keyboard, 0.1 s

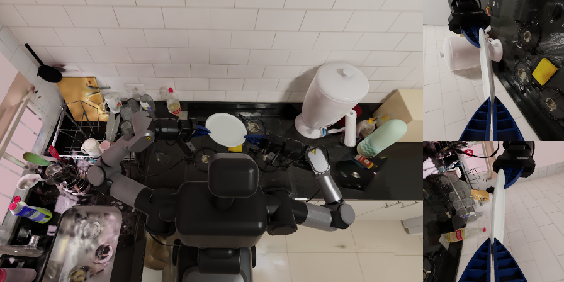R 173 907 513, -96 1 27, 5 -98 21, 3. L -4 862 515, 86 46 23, -42 88 -20, 3. Camera 1271, 1 88 48, 100 -2 0

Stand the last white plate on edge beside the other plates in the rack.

R> z40 L> x3
